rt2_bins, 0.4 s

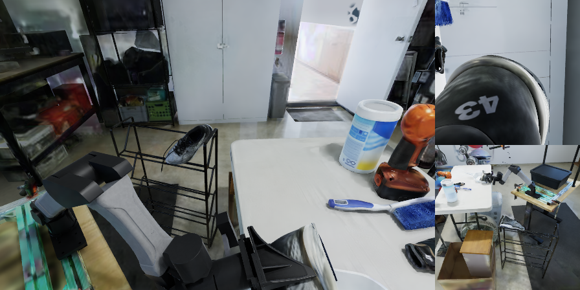R 284 -570 81, 80 -55 26, -22 13 97, 45. Camera 70 -602 448, 57 63 -53, 73 -68 -2

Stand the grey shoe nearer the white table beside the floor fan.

0 123 131 126 128 128 128 102
